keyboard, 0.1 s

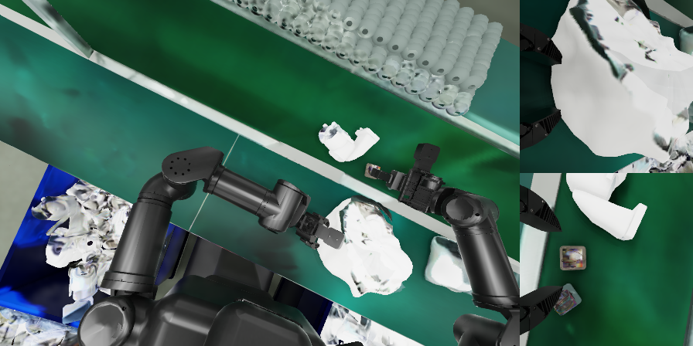R 511 796 99, 10 94 33, 97 -1 -26, 76. L 300 860 -115, 57 76 -31, -48 1 -88, 62. Camera 880, 9 99 12, 100 -9 0

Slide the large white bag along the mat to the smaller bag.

L> d8 s4 k1 l2 x1
